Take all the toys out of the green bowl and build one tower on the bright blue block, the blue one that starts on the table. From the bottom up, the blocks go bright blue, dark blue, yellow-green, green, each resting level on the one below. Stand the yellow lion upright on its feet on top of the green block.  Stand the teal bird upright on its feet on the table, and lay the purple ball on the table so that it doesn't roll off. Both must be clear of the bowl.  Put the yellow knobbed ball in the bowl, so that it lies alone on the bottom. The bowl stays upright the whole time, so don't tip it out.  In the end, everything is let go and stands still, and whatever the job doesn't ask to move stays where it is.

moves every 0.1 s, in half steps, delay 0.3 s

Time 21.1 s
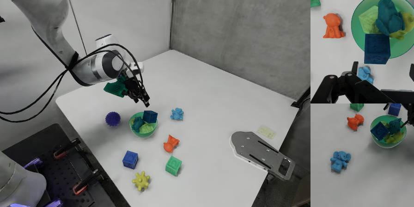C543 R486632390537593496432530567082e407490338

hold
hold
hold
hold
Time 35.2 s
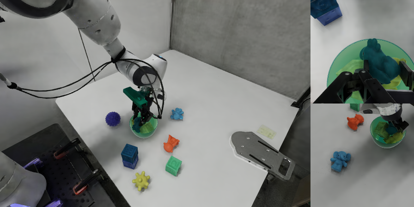C543 R478654380468592476437499578051e435507341

R470424503499512502490
R465402510498520499490
R464396543498532499490
R464400571496542499490
R466422611496548499490
R470444639496550499490
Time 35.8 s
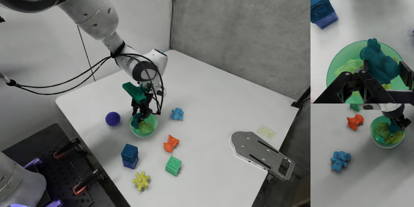C543 R476647383466592478441497581051e434504339

R475478658494550498490
R480508663494552500490
R487548661491552502490
R490578658491552502490
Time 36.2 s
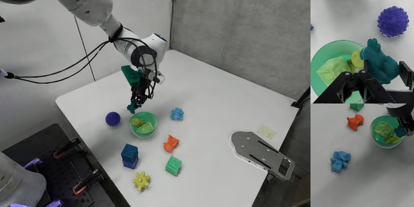C543 R472635400462592488461496592051e431502339

R493600653491550502490
R495610649492548500490
R500606630494542498490
R504600612495536496490
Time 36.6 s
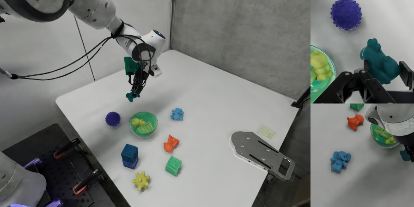C543 R469639423459591498485496599051e432512347

R505578579495526496490
R507558554497516495490
R509532534497510495490
R506514523497508495490
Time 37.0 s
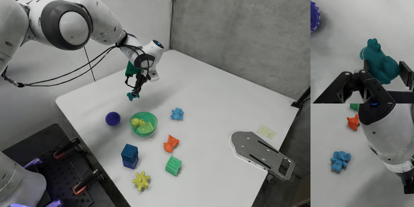C543 R467654440458591504504498600051e435529355

R504504516497506495490
R501500511497504495490
R498500508497504497490
R496502505497504497490
